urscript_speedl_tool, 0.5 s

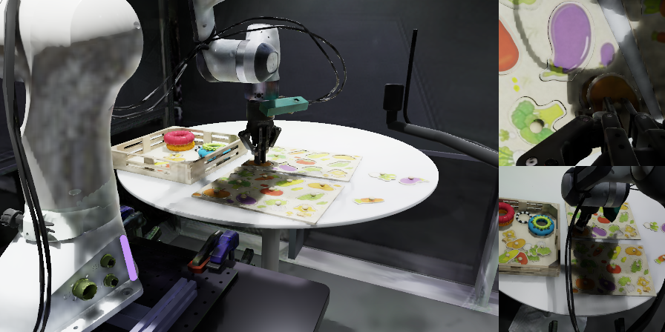R 28 349 1049, -1 100 0, -80 -1 -60, 13. Camera 371, 0 33 94, 100 0 0

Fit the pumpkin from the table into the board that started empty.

speedl(in_tool([-0.001, -0.001, -0.001, 0.00, 0.00, 0.00]), a=5)
rq_move(254)
